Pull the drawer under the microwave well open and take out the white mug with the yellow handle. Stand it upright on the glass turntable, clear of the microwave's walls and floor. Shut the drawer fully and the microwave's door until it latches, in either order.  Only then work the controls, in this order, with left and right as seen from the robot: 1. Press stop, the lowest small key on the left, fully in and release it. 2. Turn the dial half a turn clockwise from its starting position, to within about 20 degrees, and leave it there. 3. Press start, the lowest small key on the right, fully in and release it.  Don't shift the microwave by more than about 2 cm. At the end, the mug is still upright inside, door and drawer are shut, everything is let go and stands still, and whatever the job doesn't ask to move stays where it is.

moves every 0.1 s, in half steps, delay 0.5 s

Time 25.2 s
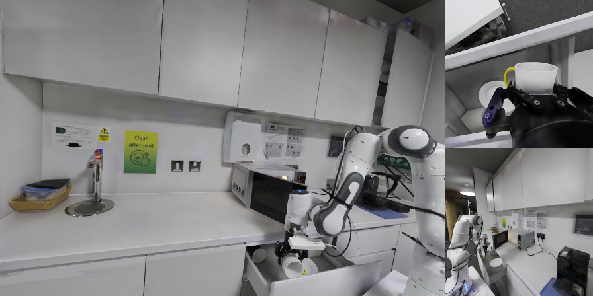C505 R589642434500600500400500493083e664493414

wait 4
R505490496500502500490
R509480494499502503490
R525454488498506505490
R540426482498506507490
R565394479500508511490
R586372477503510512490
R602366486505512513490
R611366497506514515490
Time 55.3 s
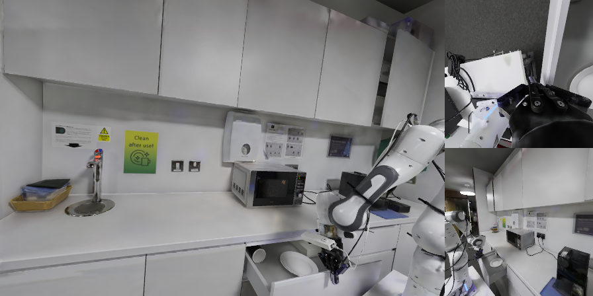C505 R625636411509596473469528591001e682485383

R470502576514502552500
R471502580519502555500
R476502581521500554500
R478504580521500552500
R479506582524498549500
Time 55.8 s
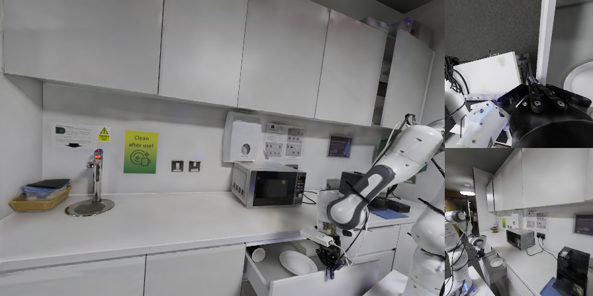C505 R623636417500597477470523593001e681485384

R476508585527498545500
R466508593534496542500
R461510602540494540500
R458510611546494540500
R455512619550492538500
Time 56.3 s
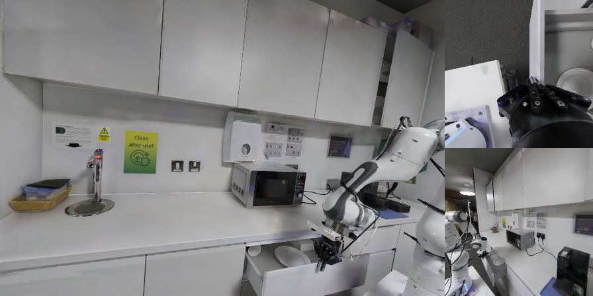C505 R618636428468594487468502595001e682485388

R453512626552492540500e473520612
R453512631555492541500
R454510634556492538500
R459510635557494535500
R461510629554498533500
